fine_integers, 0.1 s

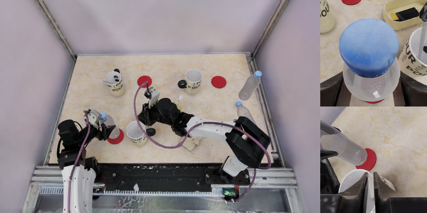R 234 98 166, 41 85 -33, 71 -53 -47, 9. L 206 235 157, 78 -56 -29, -58 -81 1, 53. Camera -150 -35 966, 48 4 -88, 2 -100 -4
23430,9753,16625,-19541,-6054,-9900,856,20602,23479,15695,21583,-6884,15939,5317

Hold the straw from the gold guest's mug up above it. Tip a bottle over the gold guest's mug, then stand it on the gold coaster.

23432,9765,16649,-19538,-6055,-9900,0,20610,23565,15907,21664,-6808,15958,4113
